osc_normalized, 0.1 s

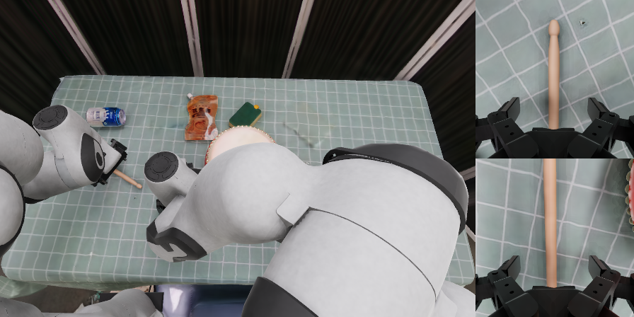R 289 107 33, -5 0 -100, 16 -99 -1, 85. L 416 346 33, 0 1 -100, -85 52 0, 85. Camera 120 -35 856, 37 -2 -93, -1 -100 1

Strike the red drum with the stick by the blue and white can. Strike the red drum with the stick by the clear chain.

[0.000, 0.000, 0.005, 0.000, 0.000, 0.000, -1.00, 0.000, 0.000, 0.000, 0.000, 0.000, 0.000, -1.00]
